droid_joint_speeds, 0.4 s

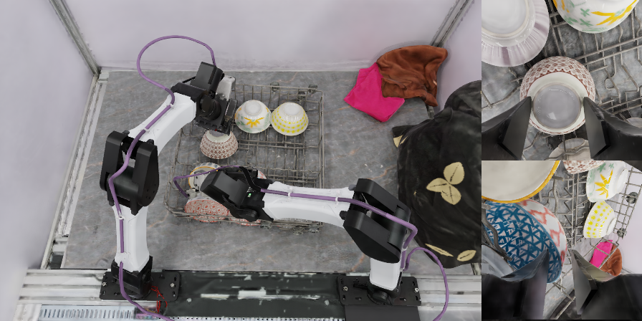R joints 66 109 74 -23 41 -35, 283 30 113, 75 12 -65, 66 -7 75, 28. L joints -21 119 98 -41 5 -2, 443 119 98, 40 -26 -88, -38 -92 10, 59. Camera -143 26 978, 48 2 -88, 2 -100 -2

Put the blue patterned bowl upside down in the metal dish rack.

[0.06, -0.02, -0.14, 0.24, 0.18, -0.08, 1.00, 0.00, -0.03, 0.15, -0.16, 0.00, 0.00, 0.13]
